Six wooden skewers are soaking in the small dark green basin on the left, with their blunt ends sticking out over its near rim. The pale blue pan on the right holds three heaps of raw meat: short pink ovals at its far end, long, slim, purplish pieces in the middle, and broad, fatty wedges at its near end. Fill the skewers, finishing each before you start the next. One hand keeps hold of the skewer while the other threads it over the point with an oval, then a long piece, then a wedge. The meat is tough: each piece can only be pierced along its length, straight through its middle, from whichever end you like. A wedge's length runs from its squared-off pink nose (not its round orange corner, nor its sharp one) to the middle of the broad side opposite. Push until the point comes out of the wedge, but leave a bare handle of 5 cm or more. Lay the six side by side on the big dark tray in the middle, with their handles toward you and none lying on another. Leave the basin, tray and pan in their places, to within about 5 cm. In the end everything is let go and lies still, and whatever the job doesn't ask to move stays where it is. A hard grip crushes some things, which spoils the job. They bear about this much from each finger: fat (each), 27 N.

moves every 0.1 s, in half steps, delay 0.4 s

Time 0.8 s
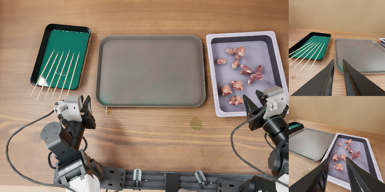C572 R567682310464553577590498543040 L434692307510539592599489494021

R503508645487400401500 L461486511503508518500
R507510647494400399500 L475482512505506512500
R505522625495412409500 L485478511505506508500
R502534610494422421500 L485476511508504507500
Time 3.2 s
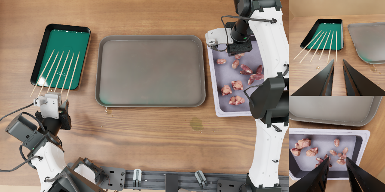C572 R562695352500600502493498600040 L418699308508554584600499491021

R500498500 L500502500
R500500500 L498504502
R500510498 L500508506498498498500
R498522498500498500500 L501514510496496496500
R497540492496496498500 L503520514494494494500
R497546486492496497500 L507528519493494491500
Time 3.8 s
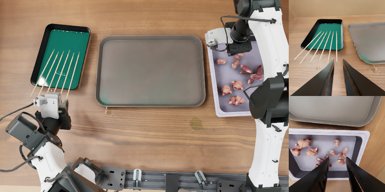C572 R562695352500600502493498600040 L418699308508553584600500491021

R495554486494494498500 L508534521493494491500
R495564488494494498500 L510538523491494489500
R499570484492496497500 L513544517491494489500
R499568486494498500500 L515548511491496491500
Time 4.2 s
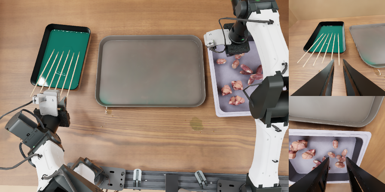C572 R561699353500600503492497600040 L416698311506551586600502492021

R501562486494498500500 L514550501491496491500
R501556482492498499500 L517556491489498491500
R501548484492500499500 L517552487489498491500
R501546482492500499500 L517546485491498491500
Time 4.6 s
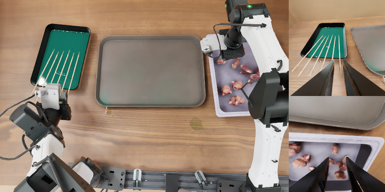C572 R560707353501600504490496599040 L416699317505550586600503492021

R501540482492500499500 L517538485490498493500
R501534482490500499500 L517536485490498493500
R501528482492500499500 L515530487490500493500
R501526484492500499500 L515530485490500493500
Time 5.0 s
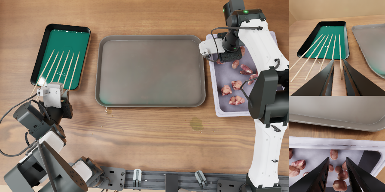C572 R560713354501600505489495599040 L416703318505550586600503493021

R501522484492500499500 L515528485490500493500
R501522484494500500500 L515528485492500493500
R501520486494500500500 L513524487492500493500
R501514490 L511516493494500496500
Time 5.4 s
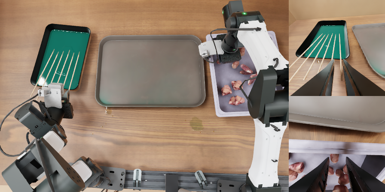C572 R560715353501600504489496599040 L416704318504550586600503493021

R500504496 L504504498
L502504498
hold
hold
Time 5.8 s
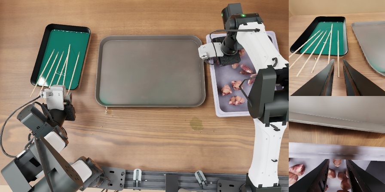C572 R560717352501600502489498599040 L417707317506553585600500493021

hold
R500496502
R500496502
R500490502
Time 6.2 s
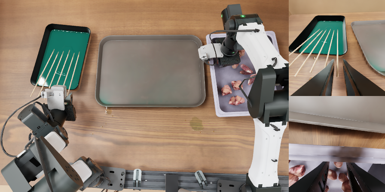C572 R560718351501600501489499599040 L418707317506554584600500493021

R500484502
R500474504
R499464508
R499422514508500501500
R498384520512500501500
R499360518512500501500
R498346520514500501500
R499398518514500501500
R499464516510500501500
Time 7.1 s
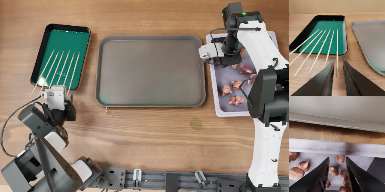C572 R561713349501600497489503599040 L418707316506554584600499493021

R500504504
R500504502
hold
hold
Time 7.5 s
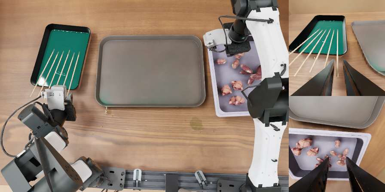C572 R561695351501600501489499599040 L418707316506554584600499493021

hold
hold
hold
hold
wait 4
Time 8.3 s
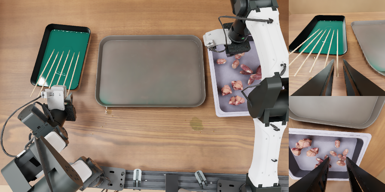C572 R561695351501600501489499599040 L418707316506554584600499493021

R500498502502504500500
R500498502502506500500
R504498500502524502500
R508498499500544504500
R518496499500580506500
R530494500499608508500
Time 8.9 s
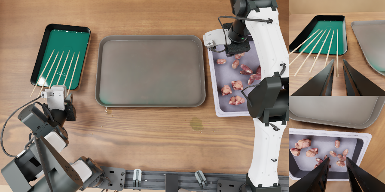C572 R561696352501600501489499599040 L418707316506554584600499493021

R542492503501634510500
R552490506501652512500
R554490506503662514500
R552488506505664514500
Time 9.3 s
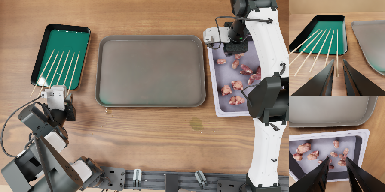C572 R561696352501600502510498599040 L418707316506554584600499493021

R546486505507662515500
R546480503507662515500
R542484503507640513500
R540490505507620509500
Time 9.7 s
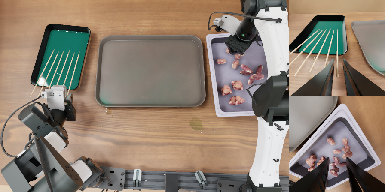C572 R567696354501600504571497570040 L418707316506554584600499493021

R528512502506576506500
R518530501504542504500
R514530497502520504500
R512518499504512502500
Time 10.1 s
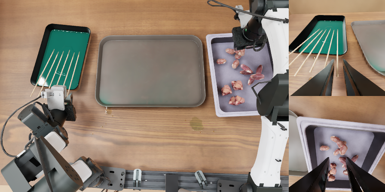C572 R573698355501600505600499506040 L418707316506554584600499493021

R514510501504510502500
R512514499502508502500
R512514497500508502500
R512514497500506502500
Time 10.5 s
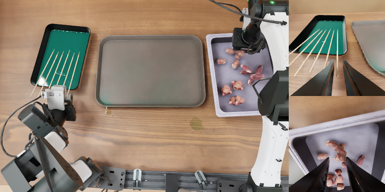C572 R574705356501600506599500485040 L418707316506554584600499493021

R510512495500506504500
R510512495500506504500
R511512493498506504500
R511512493498506504500
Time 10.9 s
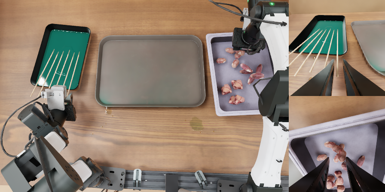C572 R574705357502600508599500484040 L418707316506554584600499493021

R510512495498506504500
R508512495498506504500
R508512495498506504500
R510512495498506504500
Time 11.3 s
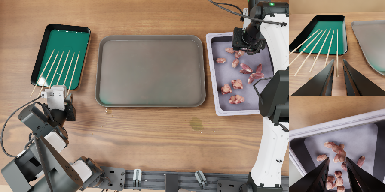C572 R575705357502600509599500484040 L418707316506554584600499493021

R510512495498506504500
R508512495498506504500
R508512495498506504500
R508510495498506504500
R508512495498506504500
R508512495498506504500
R506510494
R502508494
R496506496
R492502495
R488498499
R490498499
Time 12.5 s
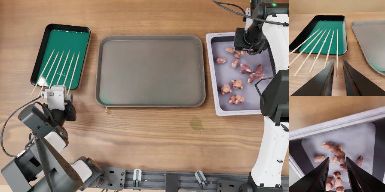C572 R577706357502600509598500481040 L418707316506554584600499493021

R492498499
R492498499
R492496499
R492496501
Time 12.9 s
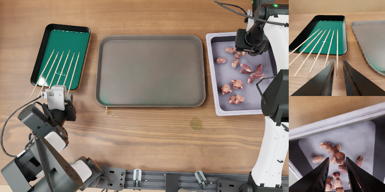C572 R577707357501600508598500480040 L418707316506554584600499493021

R492490501
R492484505
R491476509504498500500
R494466520508498499500
R501450518508500497500
R507436519510500495500
R515410511510502495500
R520388502510502495500
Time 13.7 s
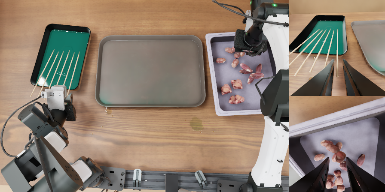C572 R575707356499600506598502481040 L418707316506554584600499493021

R522424506511502493500
R523474512511502493500
R523496508507502492500
R522494504507502492500
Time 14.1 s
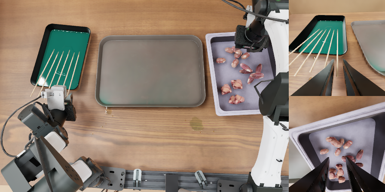C572 R574698355498600504598503482040 L418707316506554584600499493021

R524482506509502493500
R522476504507502492500
R524468506509502493500
R524468506509502493500
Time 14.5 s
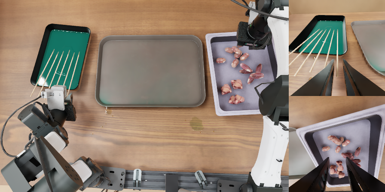C572 R574695355497600505598504482040 L418707316506554584600499493021

R522468506509502493500
R518468505508502495500
R516468505508500495500
R514472505508500495500
R512482505506500496500
R506494502
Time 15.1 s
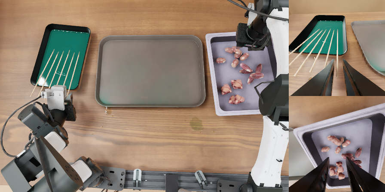C572 R574697355498600505598503482040 L418707316506554584600499493021

R502504502
R500506502
R500506500
R500506500
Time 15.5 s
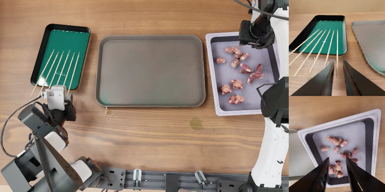C572 R575692355500600509598502481040 L418707316506554584600499493021

R500506500
R498506500
R498506500
R498506498
R500506498
R498506498
R498506498
R498506498
R500506498498498500500
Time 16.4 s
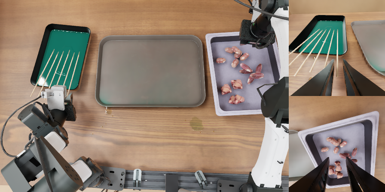C572 R576692356500600510598502482040 L418707316506554584600499493021

R498506498498494500500
R498510500496476496500
R498512502496460494500
R496522506495428488500
R493530510493400481500
R491542515492378477500
R485552519492364475500
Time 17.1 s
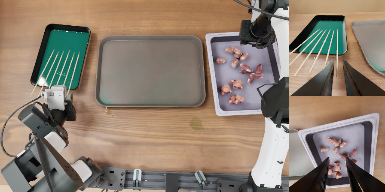C572 R576692356500600510599501487040 L418707316506554584600499493021

R478562520492380479500
R477568514491400483500
R482588505489438489500
R486602497486468493500
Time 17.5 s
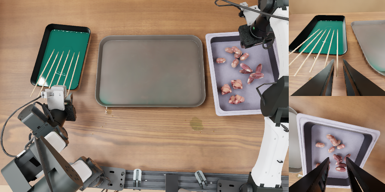C572 R577694357503599510595494531040 L418707316506554584600499493021

R488592493486484497500
R489580491488492499500
R486564493490494499500
R488558493490496499500
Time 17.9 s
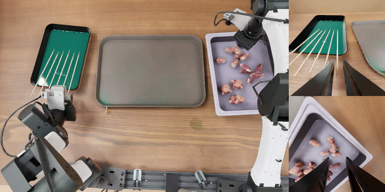C572 R576700361506599514572486568040 L418707316506554584600499493021

R489550491490496499500
R489548491490496499500
R487544489490496499500
R489542489490496499500
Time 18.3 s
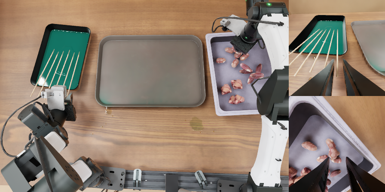C572 R576707361506599513570486570040 L418707316506554584600499493021

R487540489490496499500
R487538489490496499500
R489538489490498499500
R489536489492498501500
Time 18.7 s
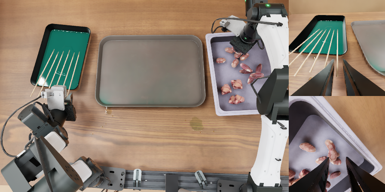C572 R576708362507599514569486571040 L418707316506554584600499493021

R491536489492498501500
R491534489492498501500
R491534489492498503500
R491534489492500503500
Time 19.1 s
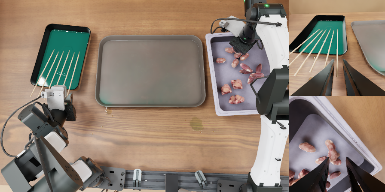C572 R576709362508599513569485571040 L418707316506554584600499493021

R491534489492500503500
R491534489492500503500
R491534489492498503500
R491532489492498503500
R491534489492500503500
R491532489492500503500
R491532489492500503500
R493532491492498503500
R493530491492498503500
R492524493492500503500
R494516494492500503500
R494506498494500504500
R496496500
R498482504
R500468506
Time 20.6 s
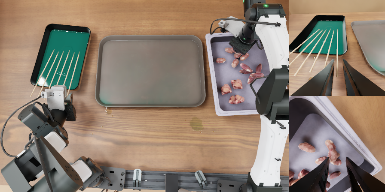C572 R576709362508599513568485571040 L418707316506554584600499493021

R494436498
R489402491
R488410501512500503500
R487434509516500501500
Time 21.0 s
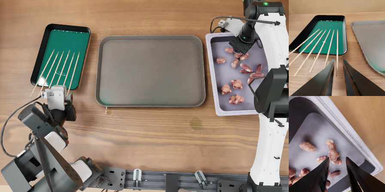C572 R576709361508599509568488572040 L418707316506554584600499493021

R491446509516500501500
R495446508516502503500
R497434512518502501500
R499428514518502501500
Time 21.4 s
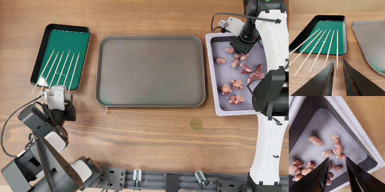C572 R575706358508600503568492573040 L418707316506554584600499493021

R499424514518502501500
R499424514518502501500
R499424514518502501500
R499424516520502502500
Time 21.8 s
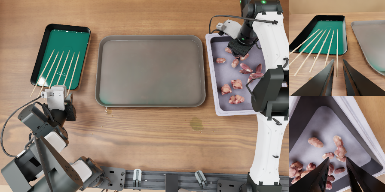C572 R574709357508600501567494574040 L418707316506554584600499493021

R499426516518502501500
R497440512514502503500
R497466508510502503500
R498492502
R498508496
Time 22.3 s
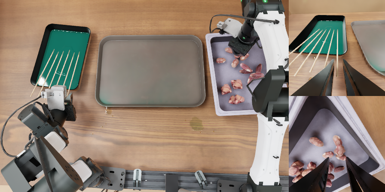C572 R574705358508600504567491573040 L418707316506554584600499493021

R498512496
R498512496
R500512496
R500512496
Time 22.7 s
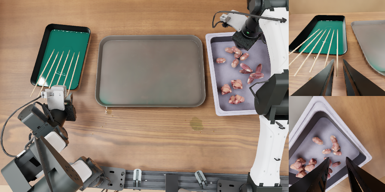C572 R574698359508599511568487572040 L418707316506554584600499493021

R502510498
R502506500
R502504500
R502504500
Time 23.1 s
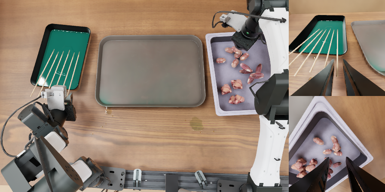C572 R574698359507599510568488572040 L418707316506554584600499493021

hold
hold
hold
R502502500
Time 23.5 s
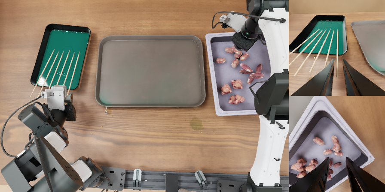C572 R574699359507599510568488572040 L418707316506554584600499493021

R500504500
R496516504
R492526505
R491544507
R491560507
R492564503
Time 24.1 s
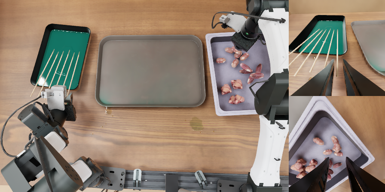C572 R574699359507599510568488572040 L418707316506554584600499493021

R494564500494498500500
R494562498492498499500
R494558494492498499500
R494548496492498499500
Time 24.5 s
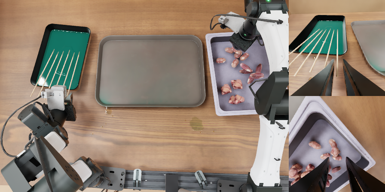C572 R574703361507599513568486572040 L418707316506554584600499493021

R494542494492498499500
R494534494492498499500
R494534494492498499500
R494534494492498499500
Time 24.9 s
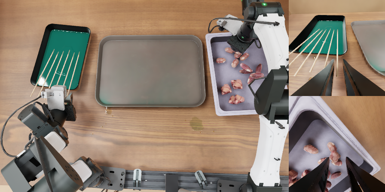C572 R574708362507599514568485571040 L418707316506554584600499493021

R494532494492498499500
R494528496494498500500
R494514498
R494504500
hold
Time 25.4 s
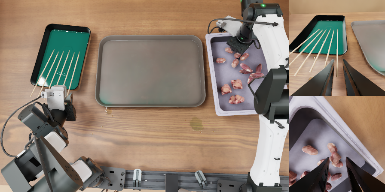C572 R574710362507599513568486572040 L418707316506554584600499493021

hold
hold
hold
hold
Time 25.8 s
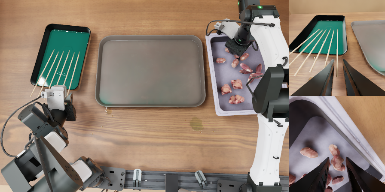C572 R573713362507599510568488572040 L418707316506554584600499493021

R502498500500500500473 L500500500500500500479
R502498500500500500473 L500500500500500500479
R502498500500500500488 L500500500500500500495
R502498500500500500490
R502498500500500500490
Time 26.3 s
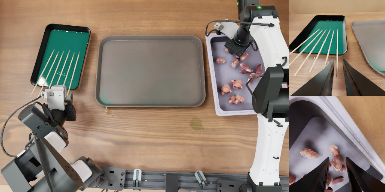C572 R573713361507599510568488572033 L418707316506554584600499493013

R502498500500500500490
R502492504502500500490 L500498500
R501486510504500498490 L502494502502500500498
R501472510506498498490 L502476504508500499498
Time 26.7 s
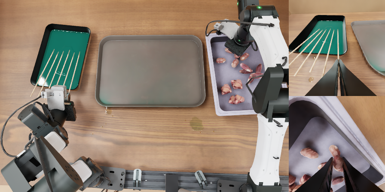C572 R573713362507599510568488572023 L418707316506554584600499493003

R501458512506496500490 L504460504512500497498
R495434510508482501490 L509428509522504498498
R491414511510468503490 L515408511528510498498
R473406488506436506490 L553414510528534498498
R458392475507406511490 L586428508526558500498
R432404445507398513490 L614448505522576504498
R410416421505400512490 L630458502523586508498
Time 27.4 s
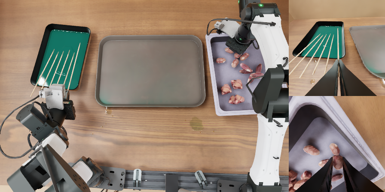C572 R573710361507599509565489575023 L419701317507548588600500492003

R393438402501408512490 L641466489525590510498
R387458401499414512490 L642472481525590508498
R393466400499422510490 L635478468523586508498
R399464402501428510490 L625482461524582506498
